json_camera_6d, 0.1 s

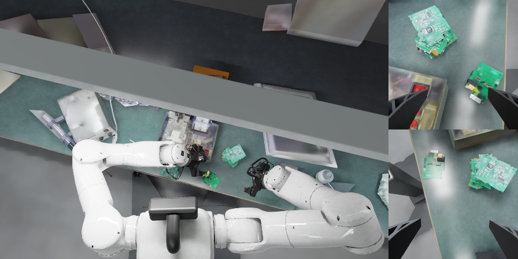R 261 227 1144, -27 15 95, 52 -81 27, 89. L 48 166 1236, 55 24 80, -2 96 -28, 89. Camera 1344, 1 -31 -95
{"right": {"position": [0.261, 0.227, 1.144], "rotation": [-0.812, -0.566, -0.144, 0.518, -0.811, 0.271], "gripper": 0.089}, "left": {"position": [0.048, 0.166, 1.236], "rotation": [0.836, -0.142, -0.530, -0.016, 0.959, -0.282], "gripper": 0.089}}

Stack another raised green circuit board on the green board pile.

{"right": {"position": [0.261, 0.227, 1.144], "rotation": [-0.811, -0.567, -0.144, 0.519, -0.811, 0.271], "gripper": 0.090}, "left": {"position": [-0.016, 0.191, 1.229], "rotation": [0.870, -0.050, -0.491, -0.112, 0.948, -0.296], "gripper": 0.089}}
